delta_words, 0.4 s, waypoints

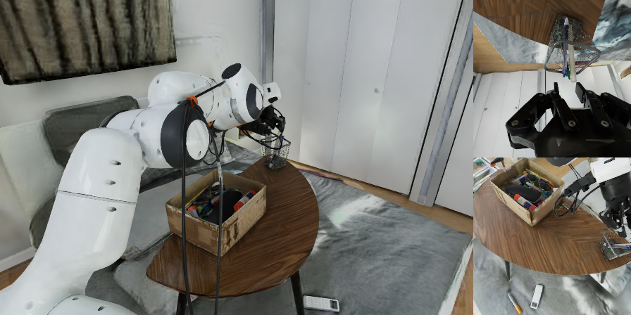R 139 409 1042, 47 75 48, -70 -2 72, 38. Camera 583, -2 45 89, 100 5 0

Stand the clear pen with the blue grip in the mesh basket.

R left 53 up 56 near 95 tipnear 14 ccw 1 tipleft 11 open 50
